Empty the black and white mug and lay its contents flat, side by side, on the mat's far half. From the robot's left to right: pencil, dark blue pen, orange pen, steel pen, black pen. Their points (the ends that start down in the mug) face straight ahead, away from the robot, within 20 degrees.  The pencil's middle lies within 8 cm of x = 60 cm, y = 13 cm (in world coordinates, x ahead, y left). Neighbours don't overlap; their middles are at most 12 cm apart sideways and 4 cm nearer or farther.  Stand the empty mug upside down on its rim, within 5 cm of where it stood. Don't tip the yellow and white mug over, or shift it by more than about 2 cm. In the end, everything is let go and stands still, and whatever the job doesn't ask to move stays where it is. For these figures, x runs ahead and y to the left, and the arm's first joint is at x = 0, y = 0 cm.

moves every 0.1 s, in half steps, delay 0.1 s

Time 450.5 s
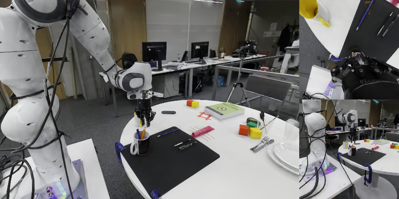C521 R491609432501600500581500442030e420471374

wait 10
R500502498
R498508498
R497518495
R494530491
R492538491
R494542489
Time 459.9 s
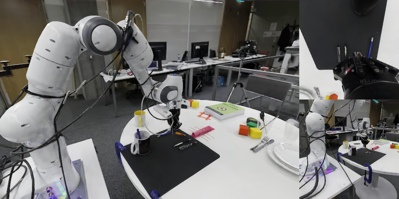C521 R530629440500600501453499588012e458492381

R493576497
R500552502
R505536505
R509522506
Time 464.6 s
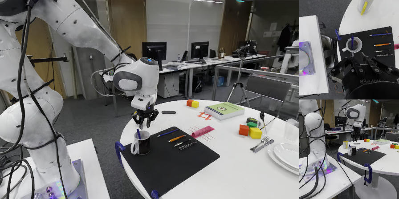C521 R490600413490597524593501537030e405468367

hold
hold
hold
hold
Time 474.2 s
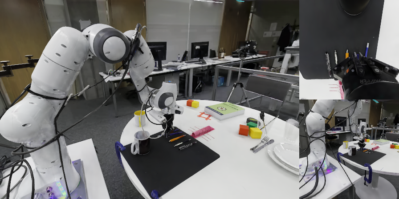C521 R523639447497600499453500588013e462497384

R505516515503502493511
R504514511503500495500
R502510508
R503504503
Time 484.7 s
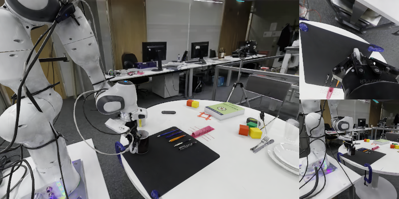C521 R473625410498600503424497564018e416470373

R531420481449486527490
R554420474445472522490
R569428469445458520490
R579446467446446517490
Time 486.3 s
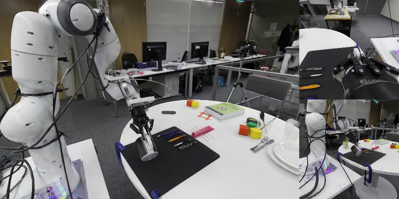C521 R495606396536550421409498458018e436478384

R513520514464466473490
R510526518468478474490
R511532522474486473490
R516532525479490476490
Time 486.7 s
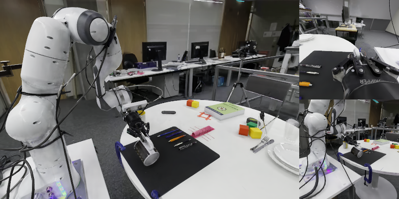C521 R494608395551529419416496445018e442485391

R518532527483492479490
R520530524488494482490
R521524522492494483490
R520518518495494485490
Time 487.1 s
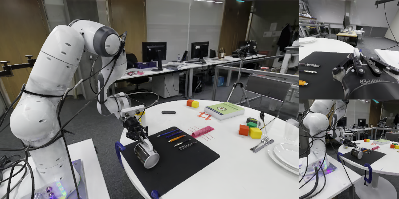C521 R493611397554518418417496445018e448493399

R520512516497494486490
R519506514500494490490
R519502512502494489490
R521502510504494491516
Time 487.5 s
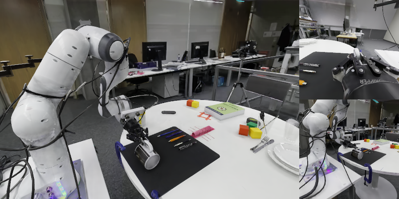C521 R493613398554513417417496445018e451498403

R519500510504494491516
R519502510504492491516
R512508510505494495508
R507510505511496502500
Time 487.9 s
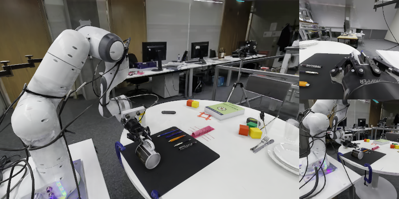C521 R495612399556511418417499444034e451498403

R502512500514498507500
R503514497531498520500
R505512493543500530500
R505502485558500541500
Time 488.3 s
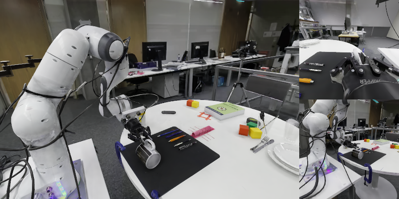C521 R496615401556518419418501443034e450496401

R501490477563498548500
R496482472568498551500
R487478470568498551500
R484478473568496549500
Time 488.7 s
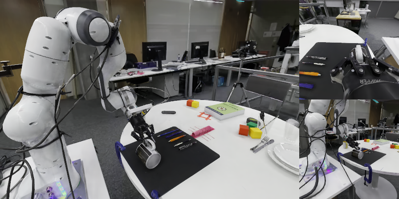C521 R499618401547554430417500444034e442483386

R481482477567496547500
R481484479569496545500
R484488483569496545500
R489488486570496542500
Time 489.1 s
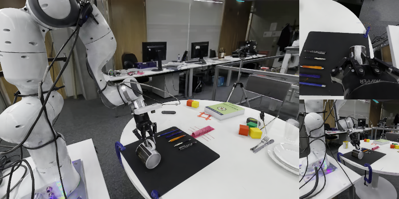C521 R498617399528584454417498444034e427473374

R494488489570496540500
R498490490571496538500
R500490492571496538500
R505492493573496538500
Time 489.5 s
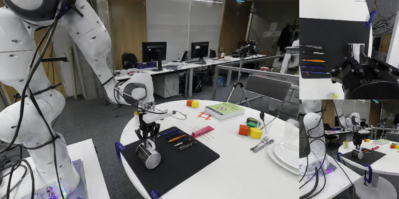C521 R497617397505599484417495445034e421470369

R507492494578496539500
R508492498576496539500
R513492503572496540500
R522496506557496529500
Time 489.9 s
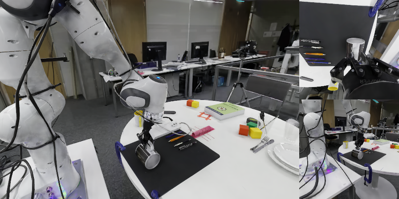C521 R495616396487598513417496444034e422470367

R525502503541498520500
R520504506527498511500
R514502509517498505500
R510498508510500500500
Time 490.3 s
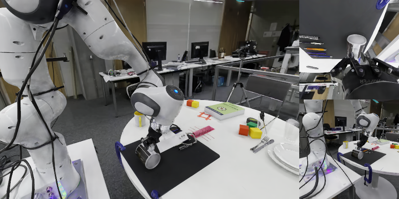C521 R496616395473590534418498443034e430473364

R509496506508500498500
R507494505508500498500
R507494505508500498500
R507496503506500499500
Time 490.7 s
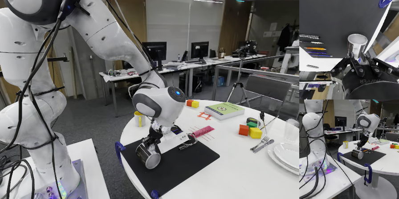C521 R497616396472589536418498442034e432473364

R506498499
hold
hold
hold
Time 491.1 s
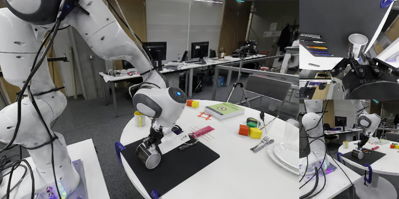C521 R498616396473588538418500442034e432473364

hold
hold
hold
hold
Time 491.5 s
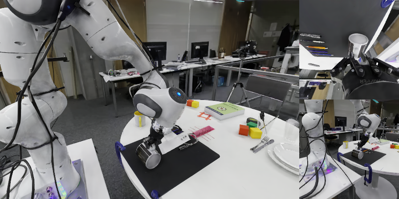C521 R498616396473588538418500442034e432473364

hold
R503502495
R505502493
R506504489
R508506488
R506506489
R504504491
R503502493500500500466
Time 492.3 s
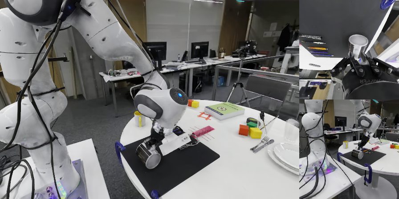C521 R499616395473588539418500443034e433474364

R501500494500500500466
R501500494500498500470
R499502494498498500480
R499502494498498498481
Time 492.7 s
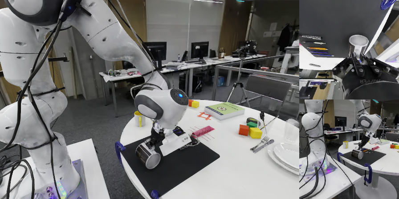C521 R499616395473588539418500443020e433474364

R499502494498498498481
R498496498495498497490
R495492503491500494490
R489480515479500486490
R483468524467500478490
R473460538454500467490
R462452551445502461483
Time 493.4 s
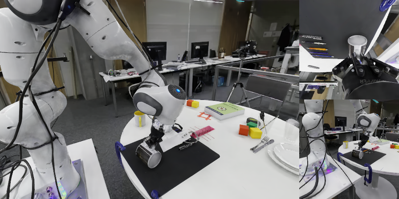C521 R499616396475590535418499442018e432473364

R454456555441502453483
R452462555438504450483
R450472554440504447490
R452480555442504447490
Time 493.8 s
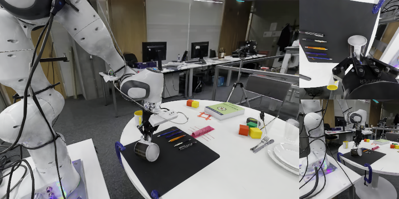C521 R494612406492600502420495441018e418470369

R455488559443504445490
R456496562446504446490
R458504560446504448490
R463510565446504448490
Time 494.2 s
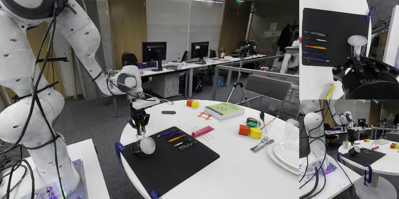C521 R485611414517594471420496441018e413470374

R471520574449504452490
R475530585451504453490
R477540585459504460490
R478550580462504463490
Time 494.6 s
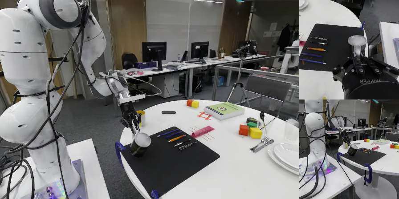C521 R479613420537574445419497441018e426475382

R485552565469504470490
R492548551474502473490
R499538541480502476490
R501526535483500477490
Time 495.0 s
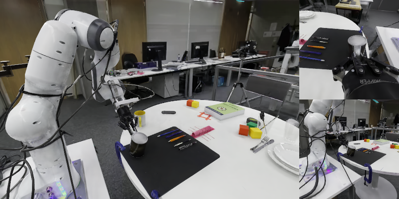C521 R475619427544560433418496442018e443487395

R501522533490500482490
R500522529492498483490
R501520524497498486490
R501518522500498490490
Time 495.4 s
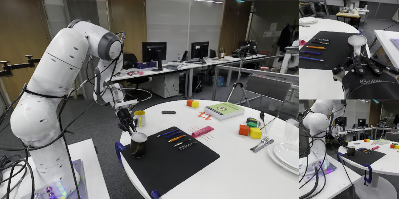C521 R475622429547549427418496444018e447495403

R500514520502498491490
R500514518505498493490
R500512518507496492490
R500512518507496492490
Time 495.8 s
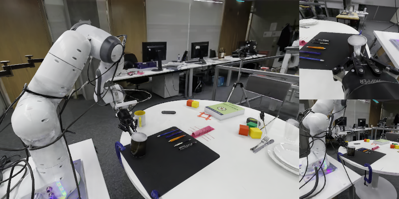C521 R475623429548546426417496444018e448498406

R499510516507496494490
R499508515505498497490
R500506510
R500504508
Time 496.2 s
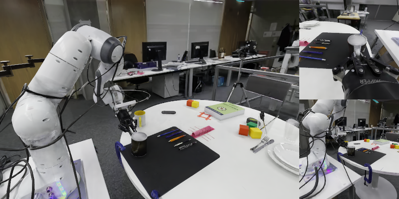C521 R475624431551546427418500443018e448499407

R501504504
hold
hold
hold
R498502500500500502531
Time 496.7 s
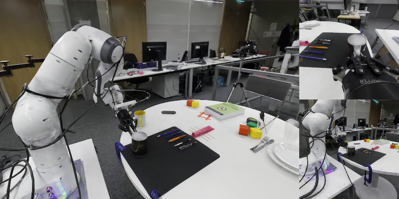C521 R475624431551546427418500443018e448499407

R498502500500500502531
R500502500500500502530
R501494494498500500520
R499484496496500499511
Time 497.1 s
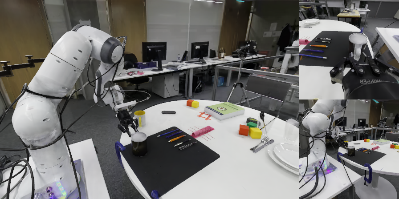C521 R475625432550548428418500443042e448499407

R498478498
R493458508498500500500
R489440517500502502500
R484416538509506506500
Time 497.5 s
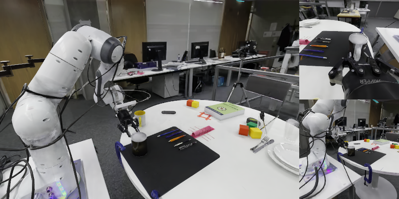C521 R475625432550548428418501443048e448499407

R476398552515512511500
R475394565522516518500
R478398568527520521500
R483422553525518519500
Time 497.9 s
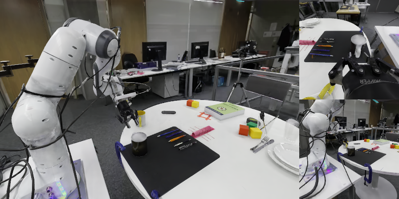C521 R473614443546557431416502446048e443493404

R485442534518516519500
R486466511509512514500
R485482499504508511500
R484490491500504508500
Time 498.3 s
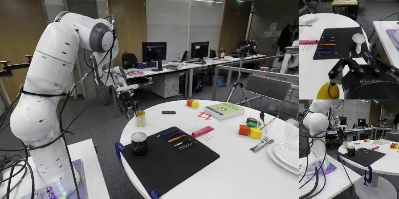C521 R473606450538566435413503451048e441488400

R483492489499504506500
R483490489499504506500
R483490489499504506500
R488490490499502506500
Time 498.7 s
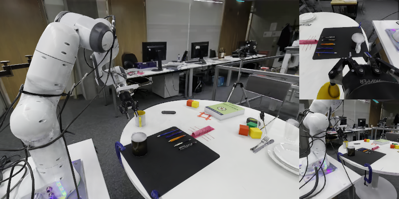C521 R472606450537567435412502452048e441488399

R494490491
R498492490
R498494492
R498496492
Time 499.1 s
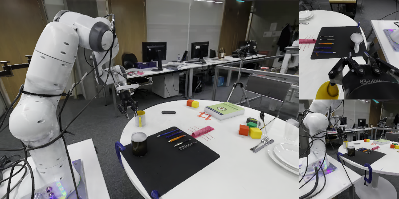C521 R471605450534568435412500453048e441487398

R499498494
hold
hold
hold
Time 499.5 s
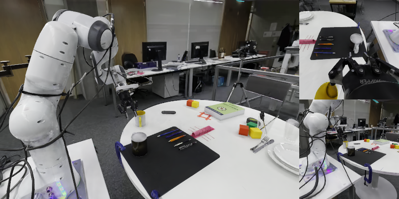C521 R470605449535567435412500453048e440487398

hold
hold
hold
hold
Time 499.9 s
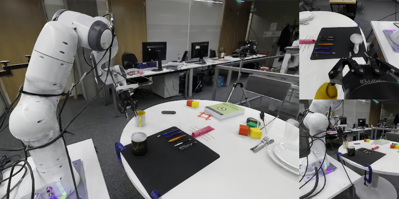C521 R470605449535567435412500453048e440487398

hold
hold
hold
hold
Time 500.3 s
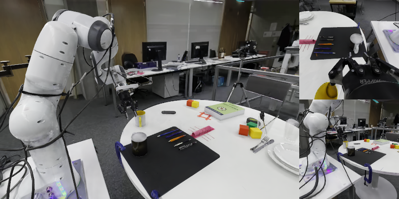C521 R470605449535567435412500453048e440487398

hold
hold
hold
hold
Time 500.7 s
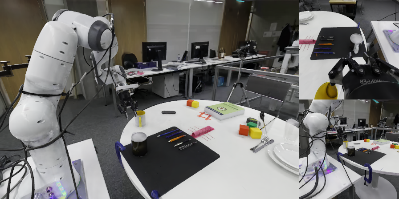C521 R470605449535567435412500453048e440487398

done
